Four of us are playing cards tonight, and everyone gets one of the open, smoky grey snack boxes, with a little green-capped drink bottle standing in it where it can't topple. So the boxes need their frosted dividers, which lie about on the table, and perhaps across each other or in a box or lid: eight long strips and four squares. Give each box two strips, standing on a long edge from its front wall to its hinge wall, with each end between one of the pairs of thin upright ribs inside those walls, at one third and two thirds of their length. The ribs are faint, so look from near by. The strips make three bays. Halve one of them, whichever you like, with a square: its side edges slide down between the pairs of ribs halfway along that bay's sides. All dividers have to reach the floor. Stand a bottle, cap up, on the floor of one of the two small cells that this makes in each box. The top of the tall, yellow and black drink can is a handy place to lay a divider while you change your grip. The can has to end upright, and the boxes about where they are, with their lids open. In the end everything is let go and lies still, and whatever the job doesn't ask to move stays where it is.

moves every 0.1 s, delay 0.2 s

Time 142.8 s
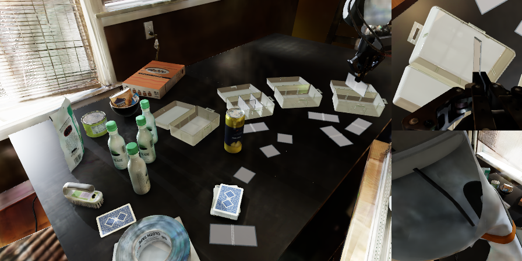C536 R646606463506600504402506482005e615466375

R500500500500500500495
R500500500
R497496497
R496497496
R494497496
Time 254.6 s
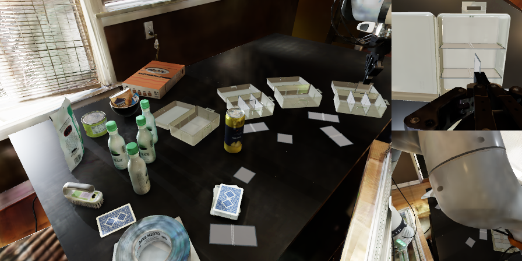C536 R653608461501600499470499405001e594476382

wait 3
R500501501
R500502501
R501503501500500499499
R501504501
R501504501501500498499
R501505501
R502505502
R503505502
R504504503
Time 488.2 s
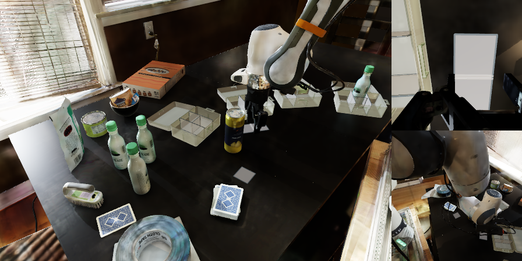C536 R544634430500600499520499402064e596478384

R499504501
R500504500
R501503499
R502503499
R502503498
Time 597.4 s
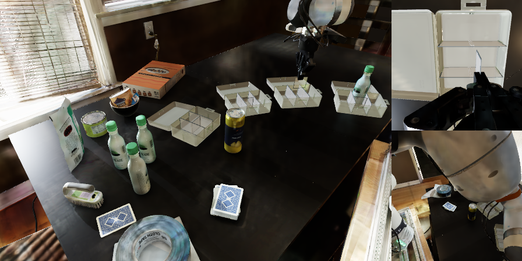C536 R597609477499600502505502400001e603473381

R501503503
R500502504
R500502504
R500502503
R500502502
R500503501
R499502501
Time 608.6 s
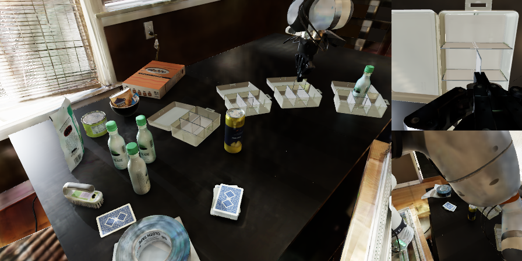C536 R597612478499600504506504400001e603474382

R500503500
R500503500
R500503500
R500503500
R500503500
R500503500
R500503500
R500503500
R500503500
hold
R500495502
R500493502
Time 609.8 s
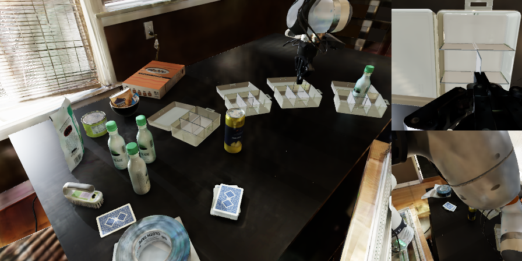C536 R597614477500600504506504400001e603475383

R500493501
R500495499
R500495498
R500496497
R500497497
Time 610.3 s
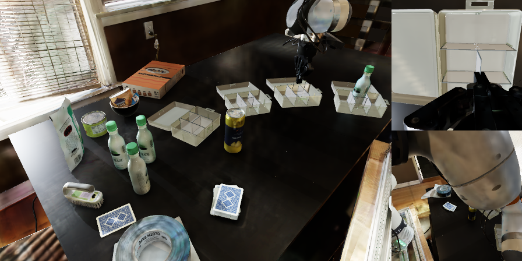C536 R597613478500600504506504400001e603476384

R500498496
R501499495
R501500495
R501500495
R500500496
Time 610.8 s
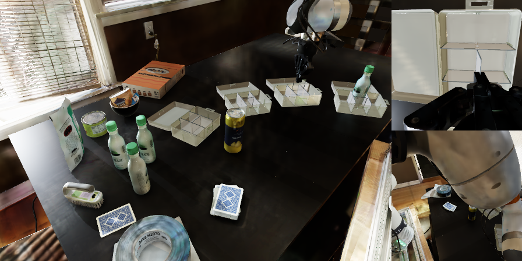C536 R597613479499600505506505400001e603475383

R500500497
hold
hold
hold
hold
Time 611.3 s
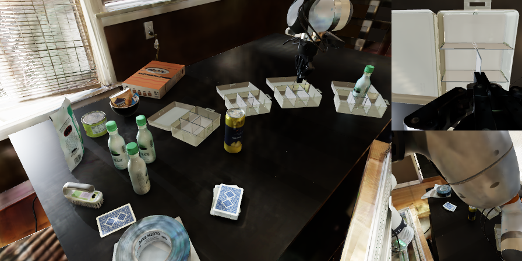C536 R597613478499600504506504400001e603475383

R500502500
R500504500
R500504500
R500503500
R500503501
R500503501
R500502501
R500502501
R500502501
R500502502
R500502502
R500502502
R500502502
R500501502
R500501502
R500500503
R500500503
R500495503
R500490503
R500485503
R500481501
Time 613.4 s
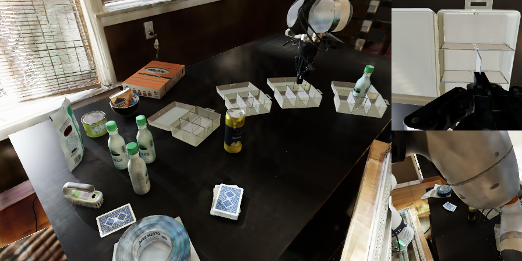C536 R597613477499600504506504400001e603475383

R500483499
R500486497
R501489495
R501492494
R501493494
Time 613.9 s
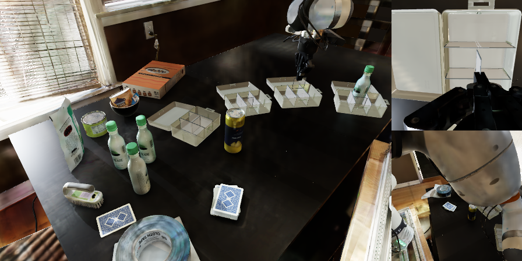C536 R597610479499600506506506400001e603474382

R501495495
R501497496
R501500497
R501501497
R501501498
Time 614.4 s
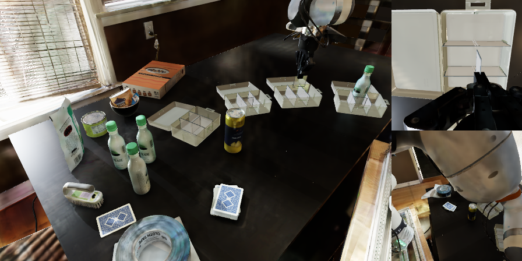C536 R597608478499600504506504400001e603473381

hold
hold
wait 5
R500502501
R500503501
R500503501
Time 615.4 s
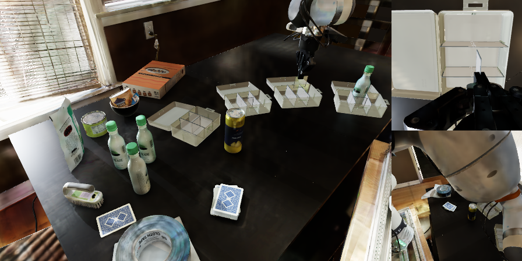C536 R597608477499600504506504400001e603472381

R500504502
R500504503501500501499
R500505503
R500505503
R499505503
R499504504
R499504504
R499504504
R499504504
R499504504
R499504504
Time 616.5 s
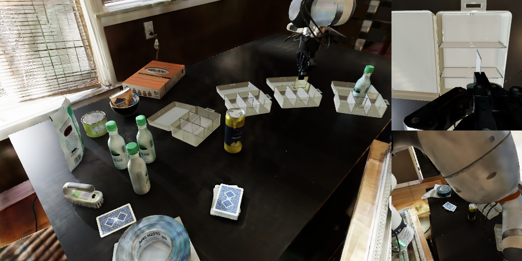C536 R597609477499600504506504400001e604472381

R499504503
R500503502
R500502502
R500500502
R499499502
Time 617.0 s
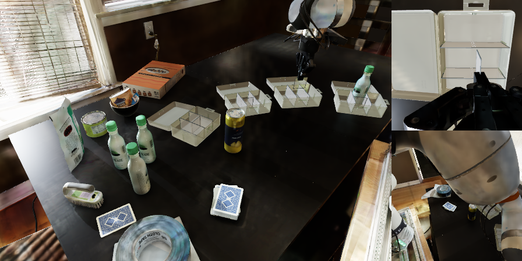C536 R597610478499600505506505400001e604473381

R499499502
R499499502
R499499502
R499499502
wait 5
R500503499
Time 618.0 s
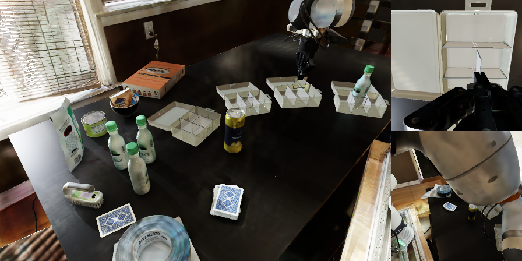C536 R597609478499600505507505400001e604473382

R500505499
R500504499
R500503500
hold
hold
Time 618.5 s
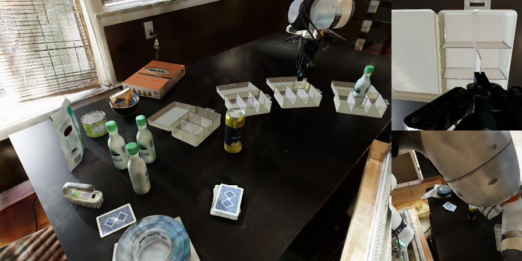C536 R597611478499600504507505400001e604474382

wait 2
R500503500
R500506500
R500506501
R500505501
R500503502
R500503501
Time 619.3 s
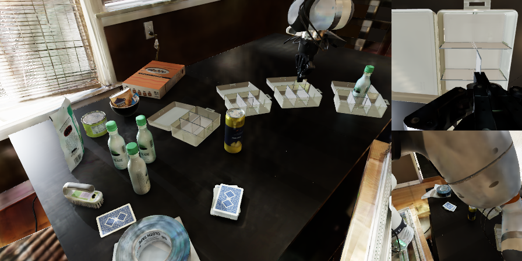C536 R597612478499600504507504400001e604474383

R500503501
R500503501
R500503501
R500503501
R500503500
R500503500
hold
R500496501
R500494501
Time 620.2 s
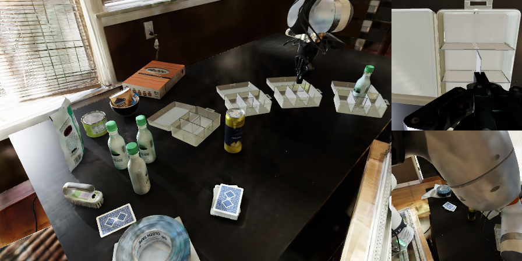C536 R597614478499600504507504400001e604475383

R500495500
R500496498
R500497497
R500497497
R500498497
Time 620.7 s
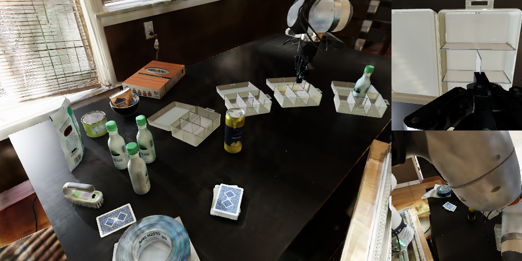C536 R597613479499600505507505400001e604475383

R500500497
R500501497
R501501496
R501501496
R501501496
R500501496
R500501496
R500501496
R500501496
R500501497
R500500498
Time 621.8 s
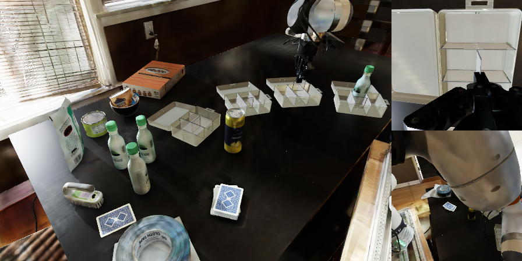C536 R597613479499600505507505400001e604475383

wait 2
R501502499
R501505499
R501507499
R500510500
R500513501
R500515502
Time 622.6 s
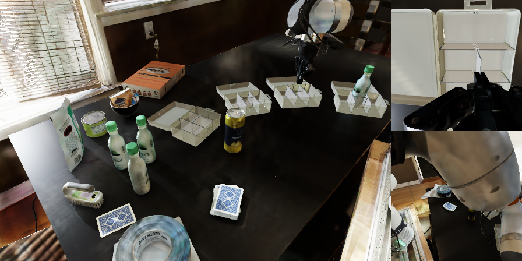C536 R597614478499600504506504400001e604475383

R500518504
R500520505
R500521507
R500521508
R500518509
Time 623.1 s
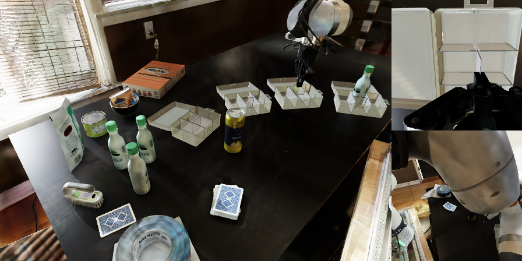C536 R597617476499600503506503400001e604476384

R500517510
R500516511
R500515512
R500515512
R500515513
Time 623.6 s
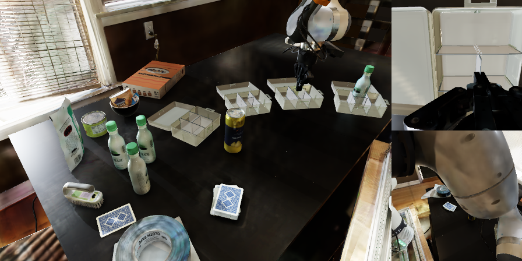C536 R597621475499600502506502400001e604478386

R500513513
R500511513503500500499
R500510514503500500499
R500509514503500500499
R500508514503500500499
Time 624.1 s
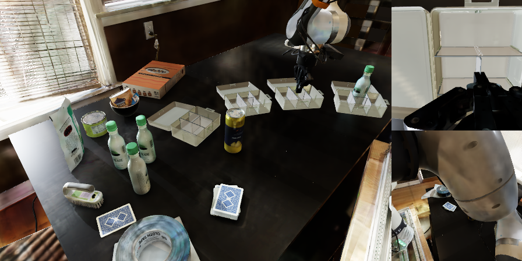C536 R597622475499600502506502400001e604479386

R499508514
R499508512
R500506509
R500504505
R500501503
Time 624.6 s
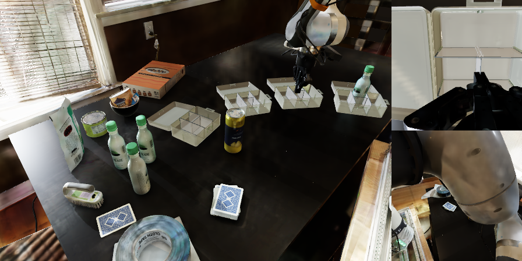C536 R597624477498600504506504400001e604481387

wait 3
R500501498
R500501498
R500501498
R500501498
R500501498
R500501498
R500501498500500500526
R500501498500500500526
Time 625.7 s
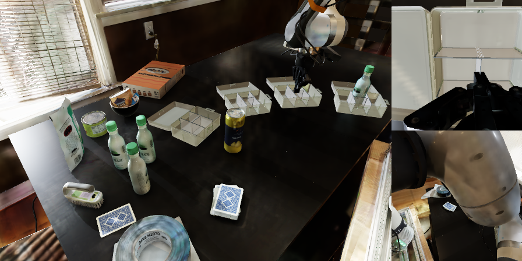C536 R597624479498600505506505400001e603482388

R500500498500500500525
R501497499500500500515
R501494500500500500505
R501493501
R501493501
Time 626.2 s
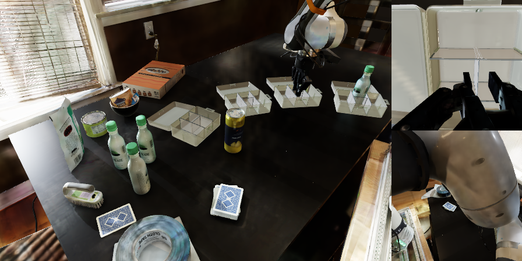C536 R597626478498600505506505400029e603483389

R500494500
R500495500
R500497498
R500499497
R500500497
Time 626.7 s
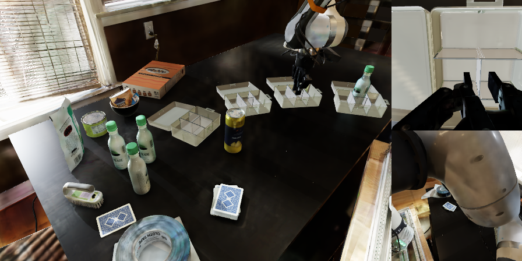C536 R597625479498600506506506400028e604482388

R500497496
R500494496
R500486496
R501477496
R489476487498498499500
R476478479498497499500
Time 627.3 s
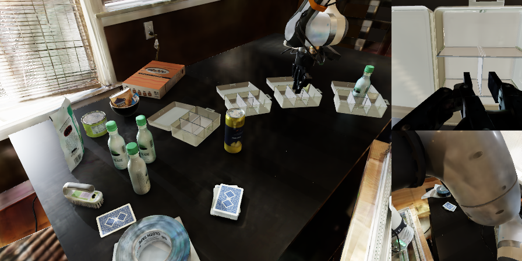C536 R597623479498600506506506400028e603481388

R478486478498497499500
R472493474497497498500
R469497471497497498500
R464499469497496497500
R469499474498497497500
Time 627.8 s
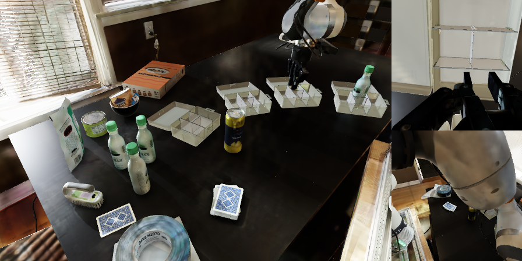C536 R589617475497600505511505401028e602476384

R468499474498497497500
R467498474499497498500
R466498473499497498500
R471498477499498498500
R474498479500498498500
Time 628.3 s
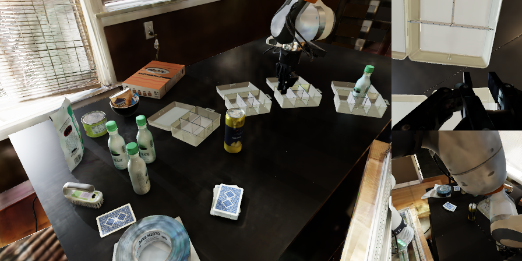C536 R576617466498600502518502402028e597473381

R478499482500498498500
R482499484
R484499487500500498500
R487499490501500498500
R489499492
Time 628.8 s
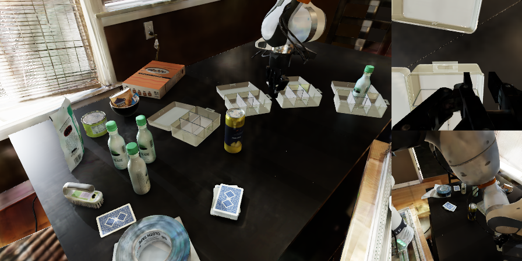C536 R566617459498600500523500403028e594472378

R491499492
R492499493501501498500
R492499494
R492499494501500498500
R494500495
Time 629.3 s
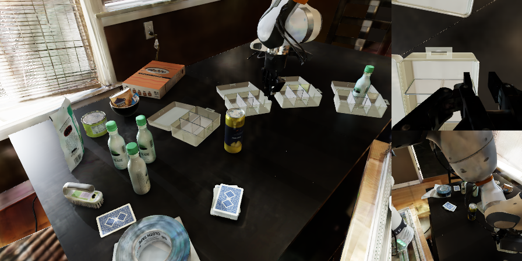C536 R562617456498600499524499403028e592471377

R496500496
R499500497
hold
hold
hold
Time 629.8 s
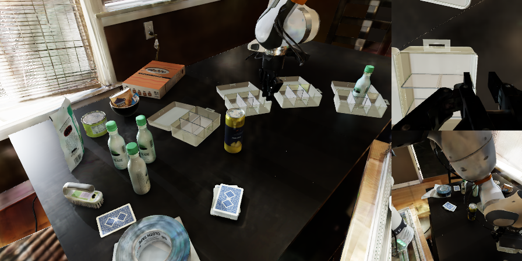C536 R560617455499600499526499403028e591471377

hold
hold
R502500502
R502500502
R501500502
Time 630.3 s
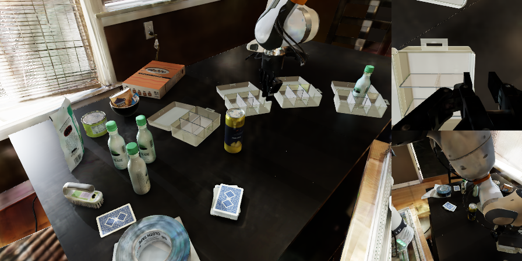C536 R560617454500600499524499403028e591470376

hold
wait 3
R499508500
R499513500
R500518500
R500520501
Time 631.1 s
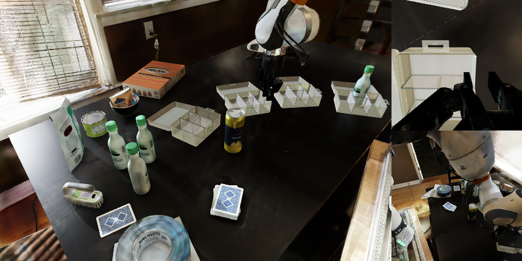C536 R560617454500600500524500403028e590471376

R499520502
R499519503
R499518504
R499515505
R498514505
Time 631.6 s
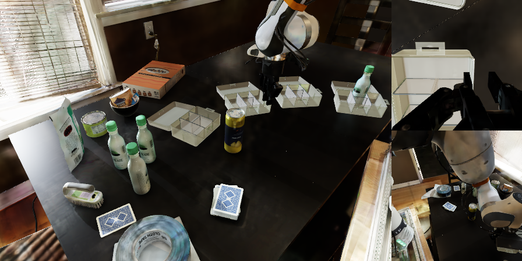C536 R560621453500600500525500403028e590472378

R498514506
R498512506
R498510507
R498508507
R497507507
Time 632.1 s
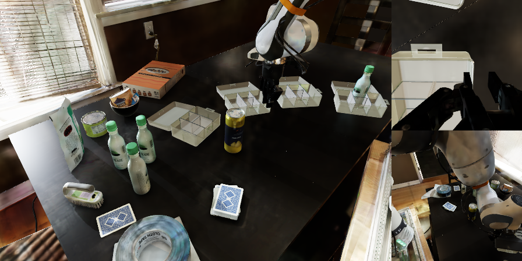C536 R561624453500600500525500403028e590474379

R497507507
R497507507
R498507507
R498506505
R499504503
R500501502
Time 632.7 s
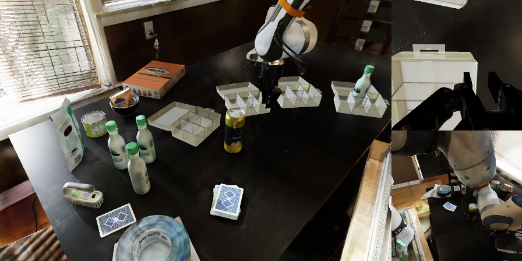C536 R560625454500600500524500403028e589475380

hold
R500498499
R501498498
R501498498
R501498498
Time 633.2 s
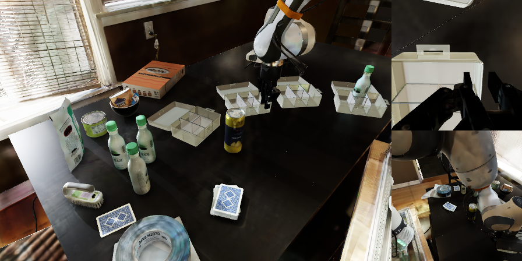C536 R560626455500600500524500403028e589476381

R501498498
R501498498
R501498498
R501498498
R501498498499500500472
R501498498499500500472
R501498498499500500475
R501498498499500500485
R501498498499500500495
R501498498
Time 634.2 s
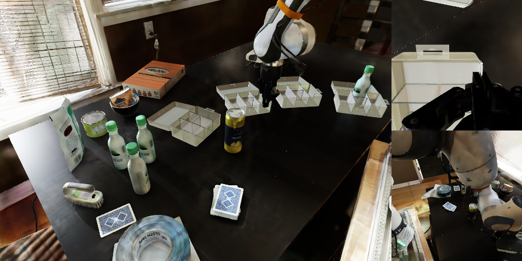C536 R560626455500600500524500403004e589476381

R501499498
hold
hold
hold
hold
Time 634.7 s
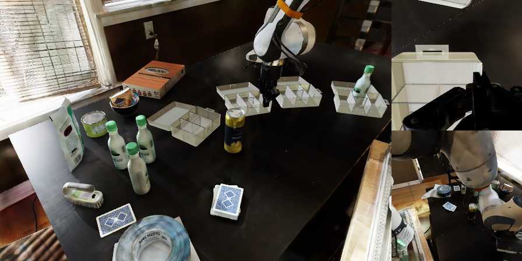C536 R560626455500600500524499403003e589476381

hold
R500500497
R500500495
R501500493500499500497
R501500491
R501500491501498500497
R501500491
R500500494
R499500497
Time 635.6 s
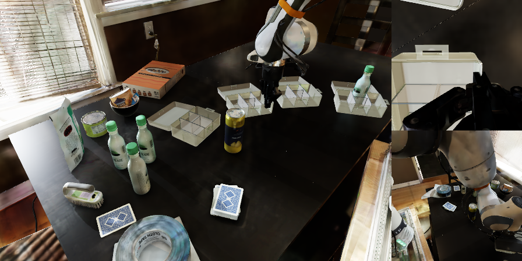C536 R561626452501600498524498403003e589475380

R498500500502498501497
R498501501502498501497
R497501502502498501497
R498501502
R498500502
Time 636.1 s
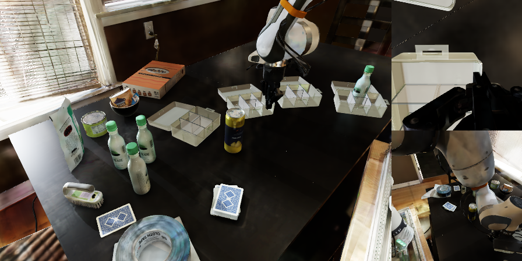C536 R562625450501600498525498403003e590474379

R499500502
hold
hold
hold
hold
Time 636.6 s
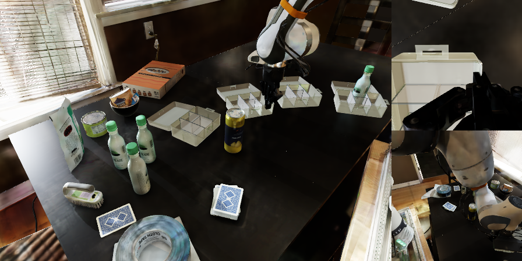C536 R561625451501600500526500404003e590474379

R500500501500501500525
R500500501500501500525
R500497501500501500523
R500495500500501500514
R500486500
R501479498
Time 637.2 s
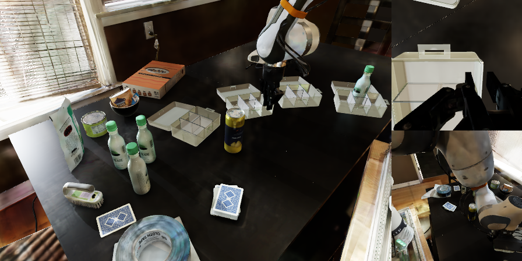C536 R561625451500600500527500404026e590474379

R496468492
R491459484
R477453470497501499500
R465450458497501499500
R456451449497502499505
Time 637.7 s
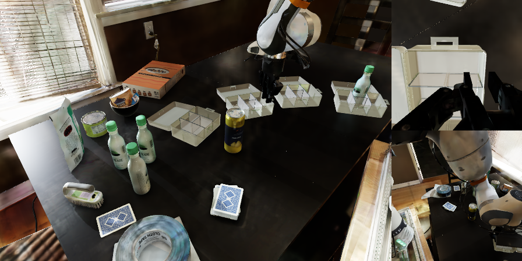C536 R559616452499600503527503404028e591469375

R452452445497502498505
R457460448497502498507
R464466454497503498500
R470472459497503497500
R481482469497504497500
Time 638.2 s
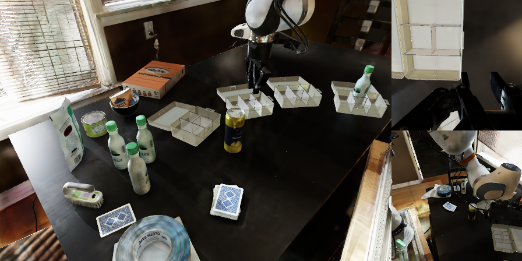C536 R541599438498600503529503404035e590459361

R480485470497503498500
R477486469497503498500
R472485466497503498500
R476487470497503498500
R474489468497503498500
